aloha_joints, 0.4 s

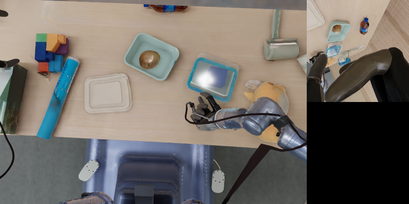R joints 28 -94 48 -96 62 57 13, 338 -163 55, 94 3 -34, -34 0 -94, 25, tips -26 99 110, -47 125 130, -42 76 82, -54 86 64, -63 85 45. L joints -17 -51 -10 -105 78 74 -3, 406 355 329, 42 -68 -60, 87 13 47, 100, tips 13 66 138, 25 155 145, 30 82 92, 50 88 87, 55 83 59. Camera 164 -10 980, 16 1 -99, 5 -100 0
[-0.289, -0.897, -0.172, -1.838, 1.369, 1.291, -0.053, 1.00, 0.013, 0.066, 0.138, 0.025, 0.155, 0.145, 0.030, 0.082, 0.092, 0.050, 0.088, 0.087, 0.055, 0.083, 0.059, 0.485, -1.632, 0.830, -1.671, 1.083, 0.987, 0.233, 0.24, -0.026, 0.099, 0.110, -0.047, 0.125, 0.130, -0.042, 0.076, 0.082, -0.054, 0.086, 0.064, -0.063, 0.085, 0.045]

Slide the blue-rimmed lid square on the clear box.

[-0.289, -0.897, -0.172, -1.838, 1.369, 1.291, -0.053, 0.99, 0.013, 0.066, 0.138, 0.025, 0.155, 0.145, 0.030, 0.082, 0.092, 0.050, 0.088, 0.087, 0.055, 0.083, 0.059, 0.445, -1.557, 0.848, -1.747, 1.113, 1.002, 0.227, 0.31, -0.025, 0.099, 0.109, -0.047, 0.124, 0.130, -0.041, 0.076, 0.082, -0.054, 0.086, 0.064, -0.063, 0.085, 0.045]
